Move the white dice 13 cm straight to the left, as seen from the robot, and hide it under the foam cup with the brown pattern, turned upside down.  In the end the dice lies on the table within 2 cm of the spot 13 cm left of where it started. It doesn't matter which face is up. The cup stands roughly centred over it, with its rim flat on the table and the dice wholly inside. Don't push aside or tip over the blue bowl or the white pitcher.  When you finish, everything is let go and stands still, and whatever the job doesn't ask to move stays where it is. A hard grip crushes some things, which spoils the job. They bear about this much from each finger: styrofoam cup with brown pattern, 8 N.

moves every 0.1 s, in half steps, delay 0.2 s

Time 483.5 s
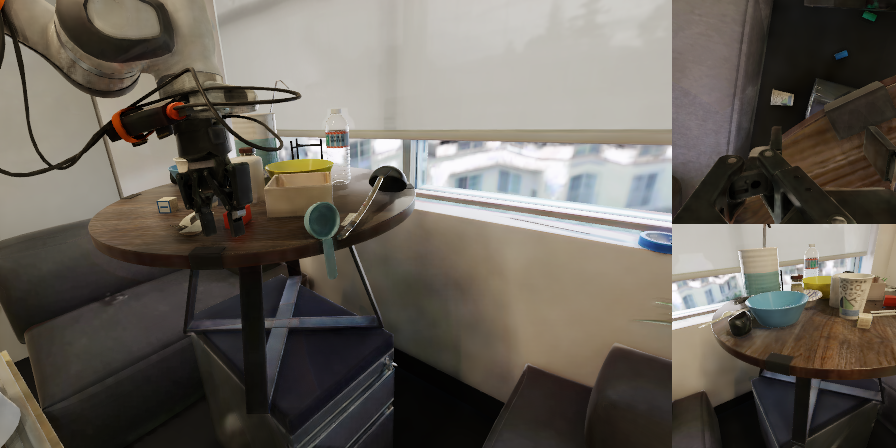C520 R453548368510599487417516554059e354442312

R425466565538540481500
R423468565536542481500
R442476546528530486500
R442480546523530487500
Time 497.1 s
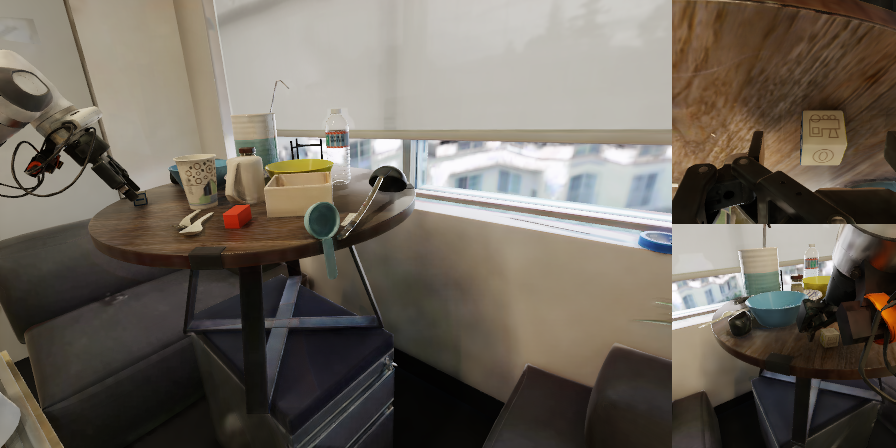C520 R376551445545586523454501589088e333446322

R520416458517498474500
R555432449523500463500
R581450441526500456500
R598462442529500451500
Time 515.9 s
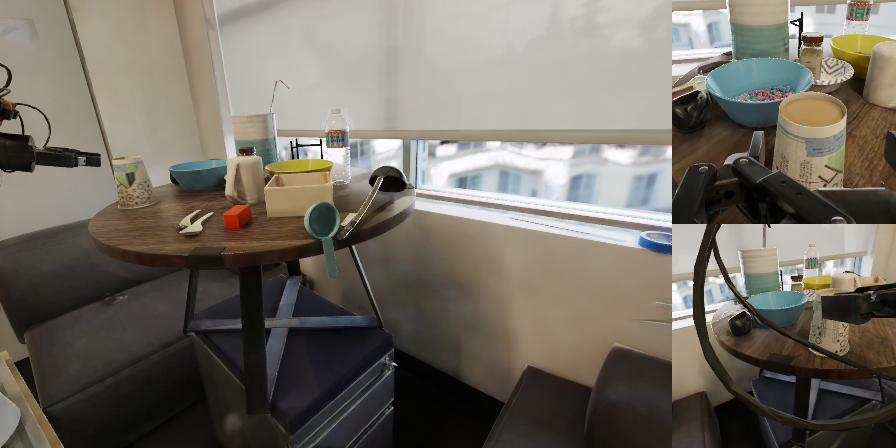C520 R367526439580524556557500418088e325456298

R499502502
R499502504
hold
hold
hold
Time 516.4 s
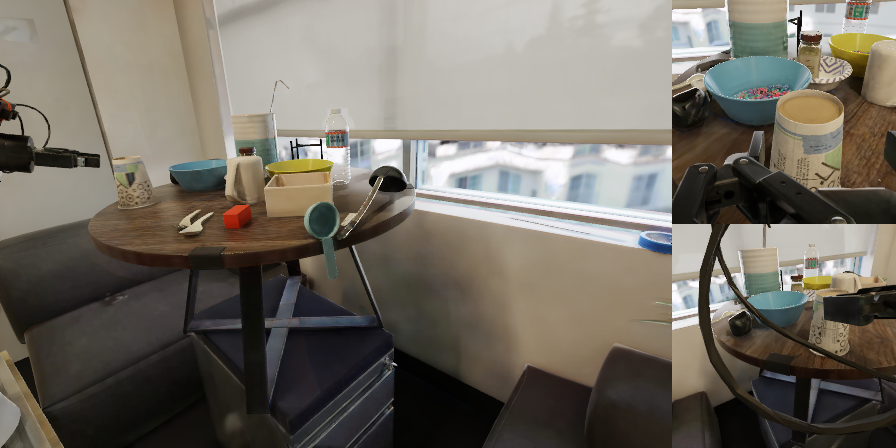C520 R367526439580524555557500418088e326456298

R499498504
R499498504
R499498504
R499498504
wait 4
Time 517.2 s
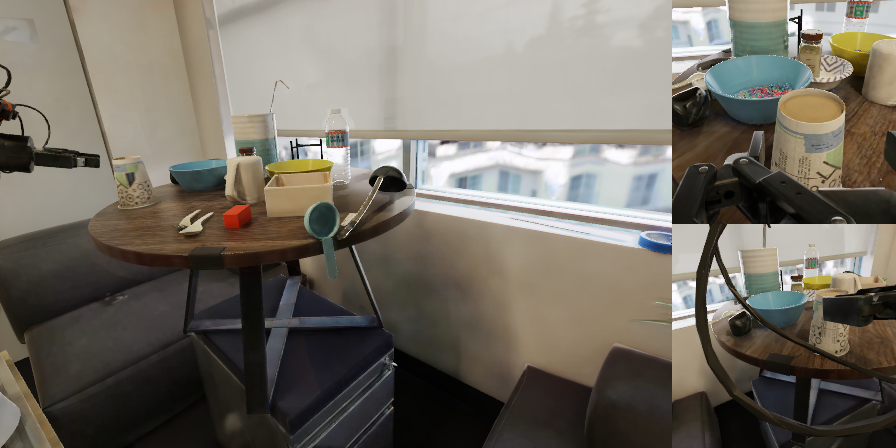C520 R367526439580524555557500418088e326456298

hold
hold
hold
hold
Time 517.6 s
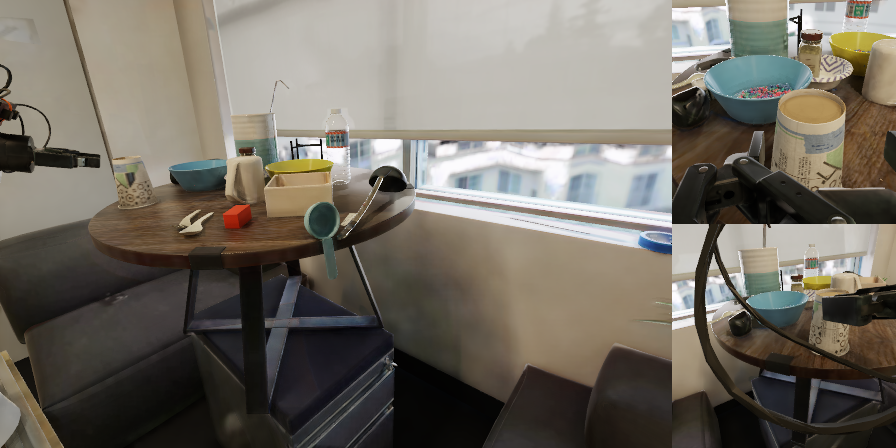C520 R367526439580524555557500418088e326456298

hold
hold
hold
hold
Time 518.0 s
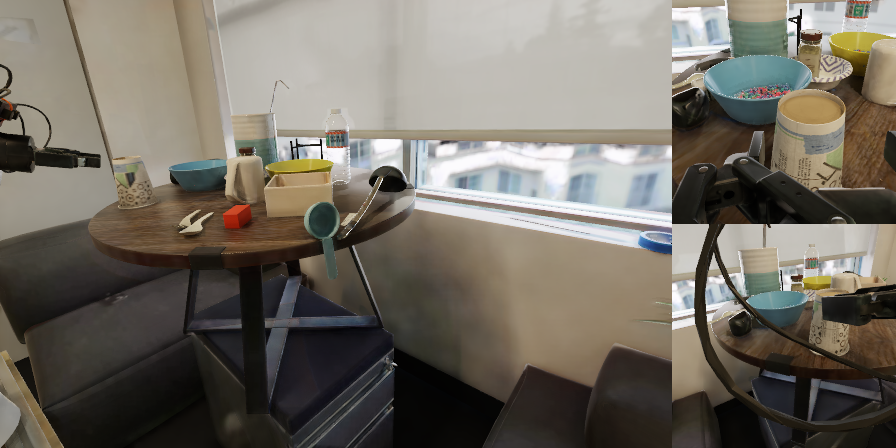C520 R367526439580524555557500418088e326456298

done
